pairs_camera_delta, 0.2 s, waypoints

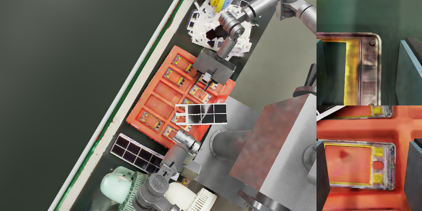R 190 -92 1163, -34 62 71, -84 -54 7, 40. L 70 311 1215, -24 56 79, -89 -46 5, 36. Camera 1268, -1 -11 -99

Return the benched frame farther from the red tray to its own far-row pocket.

R: position x=+1 y=-1 z=+2 rotation rx=+0.1 ry=+0.1 rz=+0.0 grip=-1 | L: position x=+0 y=+0 z=+3 rotation rx=+0.3 ry=+0.2 rz=+0.2 grip=+1
